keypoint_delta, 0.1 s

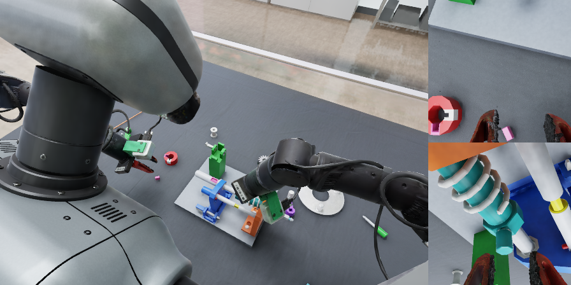R 76 546 324, -23 92 31, -86 -5 -51, 17. L -176 574 414, 61 79 5, -22 23 -95, 24. Camera 696, 0 76 66, 100 0 0

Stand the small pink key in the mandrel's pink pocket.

R514489502486501492491494504 L474520514493505513471518508
